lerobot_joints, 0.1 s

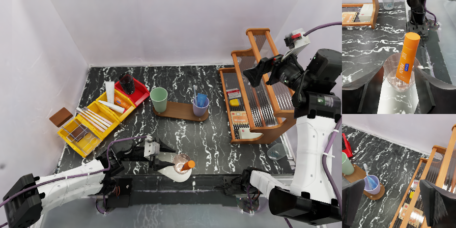R joints -14 63 81 -31 -39 -8, 324 -279 407, 89 42 -18, 43 -90 0, 89. L joints -52 46 11 29 37 4, 85 21 160, -1 -100 -9, -100 1 0, 45. Camera -123 11 849, 51 2 -86, 0 -100 -2
{"right_j1.pos": -13.8, "right_j2.pos": 63.2, "right_j3.pos": 81.0, "right_j4.pos": -31.3, "right_j5.pos": -39.2, "right_j6.pos": -7.6, "right_grip.pos": 99, "left_j1.pos": -52.5, "left_j2.pos": 46.5, "left_j3.pos": 11.2, "left_j4.pos": 28.7, "left_j5.pos": 37.2, "left_j6.pos": 3.6, "left_grip.pos": 50}

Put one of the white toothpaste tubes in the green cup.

{"right_j1.pos": -13.8, "right_j2.pos": 63.2, "right_j3.pos": 81.0, "right_j4.pos": -31.3, "right_j5.pos": -39.2, "right_j6.pos": -7.6, "right_grip.pos": 100, "left_j1.pos": -33.3, "left_j2.pos": 27.5, "left_j3.pos": 14.5, "left_j4.pos": -0.1, "left_j5.pos": 43.4, "left_j6.pos": -7.4, "left_grip.pos": 51}
